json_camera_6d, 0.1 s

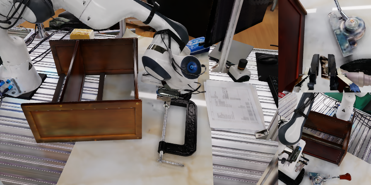R 91 -24 1056, -20 14 97, 96 21 17, 16. Camera 782, 0 -74 -67
{"arm": {"position": [0.091, -0.024, 1.056], "rotation": [0.175, -0.969, 0.176, 0.964, 0.205, 0.171], "gripper": 0.016}}

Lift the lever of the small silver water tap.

{"arm": {"position": [0.093, -0.018, 1.044], "rotation": [0.126, -0.989, -0.083, 0.977, 0.109, 0.181], "gripper": 0.014}}
